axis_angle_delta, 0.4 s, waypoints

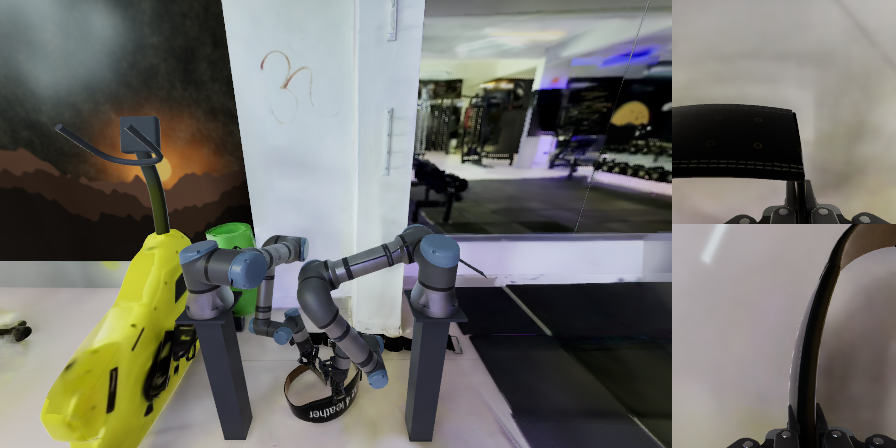R 45 -31 125, -21 21 -96, 91 41 -11, 13. L 250 81 71, -23 -34 -91, 68 -73 10, 7. Camera -740 -78 1212, 94 2 -34, 2 -100 -2

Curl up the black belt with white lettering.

right position: 2.4 -0.3 0.1; rotation: 0.02 0.00 1.00 12.4; gripper: 0.0
left position: -2.1 1.9 -0.1; rotation: -0.02 0.09 -1.00 4.3; gripper: 0.0
